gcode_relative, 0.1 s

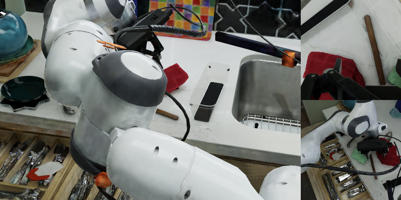R 497 -421 92, -36 -20 -91, 30 90 -32, 88. Camera -64 534 749, 42 -72 -55, -86 -50 0

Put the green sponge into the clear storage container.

G91 G1 X5.1 Y7.7 Z-0.1 A0.1 B0.6 C3.8 S88.0
